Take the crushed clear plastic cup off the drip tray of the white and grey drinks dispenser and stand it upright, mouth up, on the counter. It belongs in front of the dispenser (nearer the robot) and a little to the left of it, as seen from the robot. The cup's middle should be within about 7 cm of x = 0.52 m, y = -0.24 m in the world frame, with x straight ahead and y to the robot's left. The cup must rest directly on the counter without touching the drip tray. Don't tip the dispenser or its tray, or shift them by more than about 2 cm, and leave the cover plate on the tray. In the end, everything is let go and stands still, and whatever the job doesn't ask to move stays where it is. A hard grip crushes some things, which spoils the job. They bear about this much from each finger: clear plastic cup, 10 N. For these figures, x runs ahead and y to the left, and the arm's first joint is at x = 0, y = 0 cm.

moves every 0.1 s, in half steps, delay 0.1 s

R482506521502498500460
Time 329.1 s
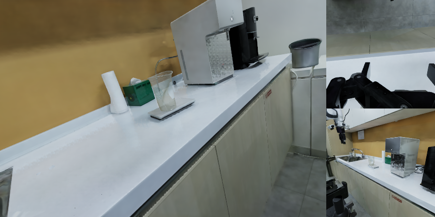C518 R534475328490600500422492438084e639419261

R463510543504498500460
R445516562506496500460
R436516577506494498464
R434514581508494495474
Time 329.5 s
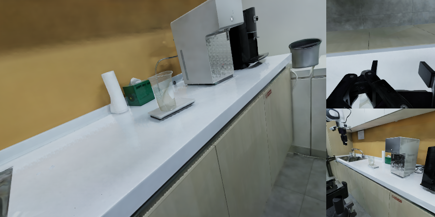C518 R530477332489599501422492437058e636417264

R432512585508492495483
R430510587508492495492
R430508587510492495500
R430508587510492495500
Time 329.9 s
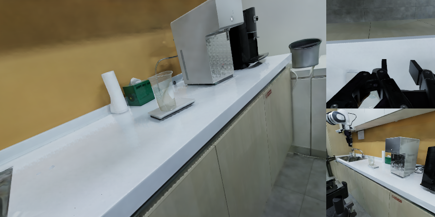C518 R521480342489599504424494436036e627412272

R430510587510492495500
R430510587510492495500
R428512588510492497500
R428512588508492497500
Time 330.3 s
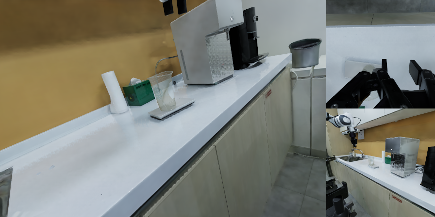C518 R511483353490599507425498433036e617409281

R428512588508492497500
R428512588508492497500
R429514590510492497500
R428514588510492497500
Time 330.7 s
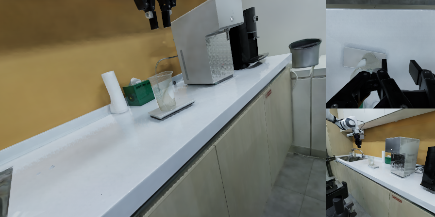C518 R502486364490599510427500432036e607409290

R428516588510492497500
R428520588508492497500
R430520583508492497500
R432528581508492497500
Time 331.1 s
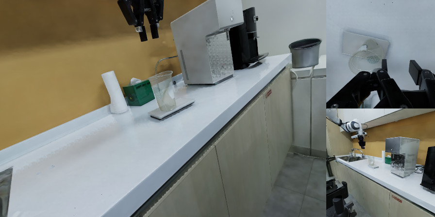C518 R493489374491599514429503430036e598410300

R438532577508492497500
R447530566508494497500
R460532553506496500500
R471530540506496500500
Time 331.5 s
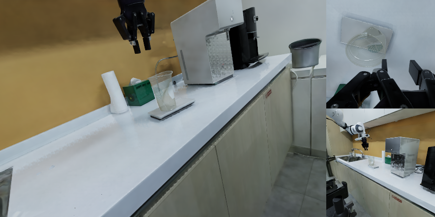C518 R485495383492598516431506428036e590413308

R480526532506498500500
R486522527
R490512523
R492508521
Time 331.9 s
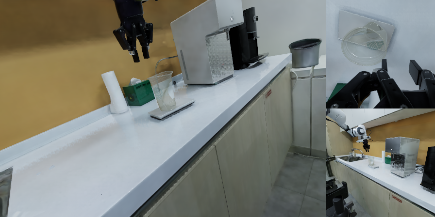C518 R482501386492598517432507427036e587415311

R493508519
R495510518
R495512518
R495514518
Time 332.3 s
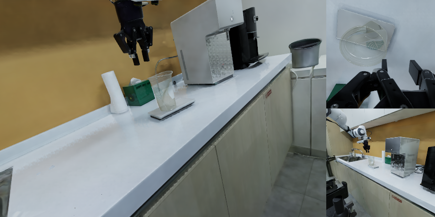C518 R482503387492598517432507427036e586416312

R497510516
R499504516
R501498514
R501496514
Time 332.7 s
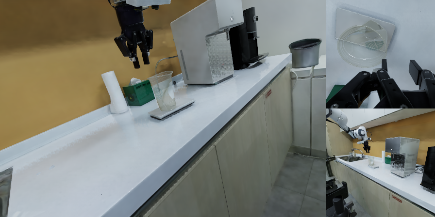C518 R481505388492598517432507427036e585416313

R501494512
R501494512
R501496510
R500496506
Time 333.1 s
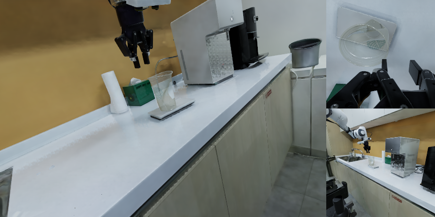C518 R481505389492598518432508427036e586416313

R498498504
hold
hold
hold
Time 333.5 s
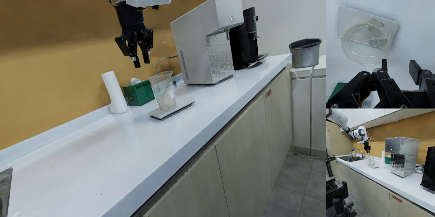C518 R481504389492598519432508427036e586416314

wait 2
R514522501500496500500
R528544504
R529572508498492500500
R525588508498490498500
R515586509500490498500
R507578510500492500500
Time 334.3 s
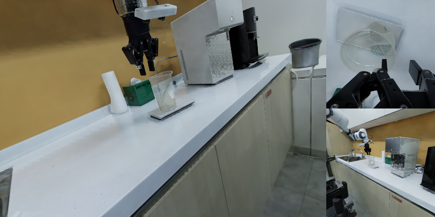C518 R484513391491598518432508427036e585417315

R505560508500492500500
R504546506500494500500
R508526505
R508512503
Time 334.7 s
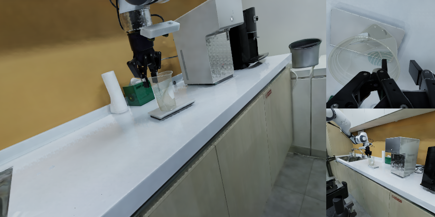C518 R483523392491598518433507426036e583419318

R510504501502496500475
R510500501502496500475
R512500501502496498477
R512500499502496498487
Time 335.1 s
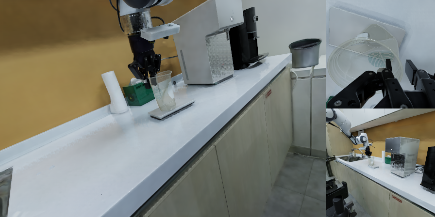C518 R483524392491598518433507426019e582420319

R512500499
R510500497
R506498496
R504496494
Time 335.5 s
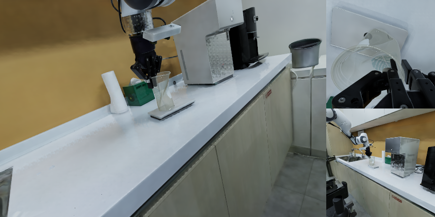C518 R484524393491598518435508425011e582419319

R502494494
R502494496
R502496498
hold
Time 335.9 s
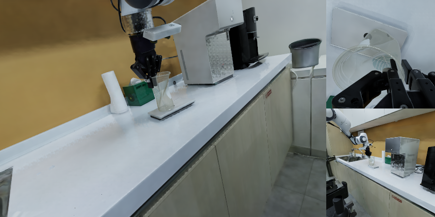C518 R484524392491598519435509424011e583419318

R502500502509500491500
R502498502521500482500
R500494500528502476500
R500492496532504472500
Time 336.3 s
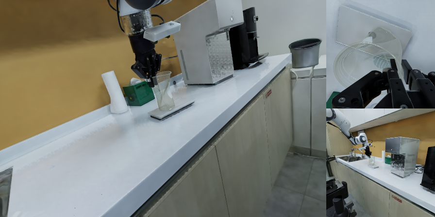C518 R485523393495597525437516424011e582419317

R498482498522506478500
R496472504513508487500
R497462512498508500500
R499456514489508509500
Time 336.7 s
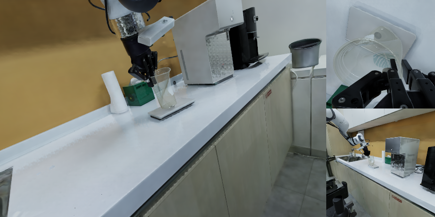C518 R485521391504594535440530426011e581419315

R501460510481508513500
R500468504475504516500
R498480500481502511500
R494490496487502509500
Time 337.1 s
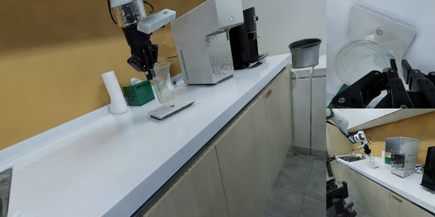C518 R486516393499596529437522426011e583418314

R489498493490502505500
R487502491492500505500
R487502493492500503500
R490502495492500503500
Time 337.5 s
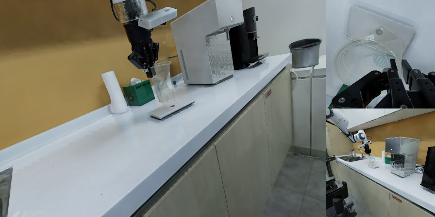C518 R486515393498596527436520426011e584417314

R490502499494500502500
R492502501
R494502502
R494504502
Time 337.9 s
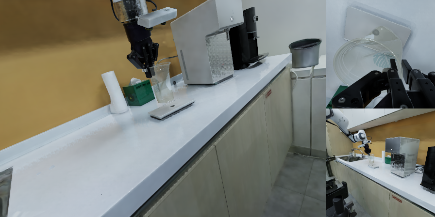C518 R485515392496597525436517425011e584417315

R496504502
R496504502
R498504500
hold
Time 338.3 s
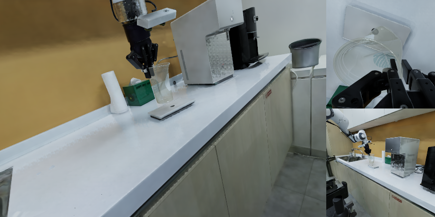C518 R484515392496597525436516425011e584418315

hold
hold
hold
hold
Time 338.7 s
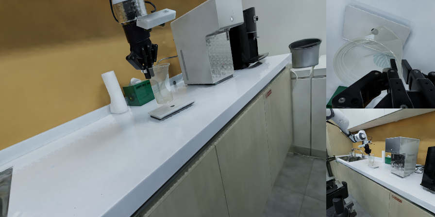C518 R484515392496597524436517425011e583418315

R521498506
R539498513
R566496521
R590496525
R588492519
R592490517
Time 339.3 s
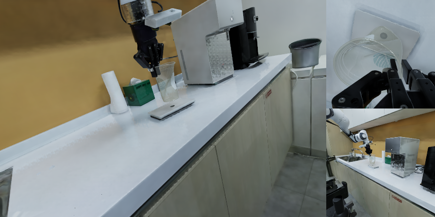C518 R491516397498597523436517425011e585417315

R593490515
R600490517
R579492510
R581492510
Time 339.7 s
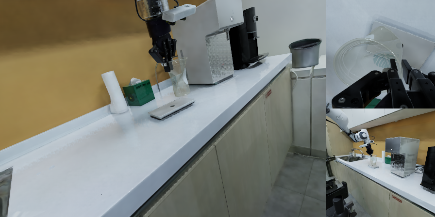C518 R503515401499597523436517425011e591415313

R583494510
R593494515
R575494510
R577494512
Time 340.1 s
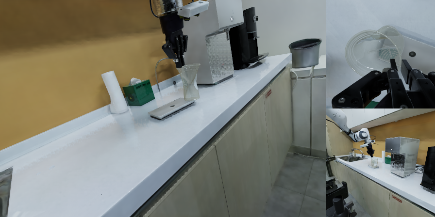C518 R514515405499597523436517425011e595413311

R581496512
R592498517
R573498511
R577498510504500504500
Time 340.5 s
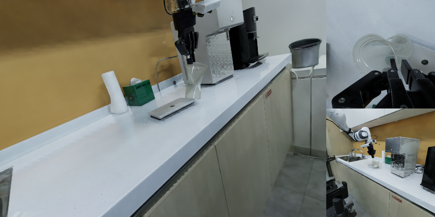C518 R525515409499597523436517425011e599411308

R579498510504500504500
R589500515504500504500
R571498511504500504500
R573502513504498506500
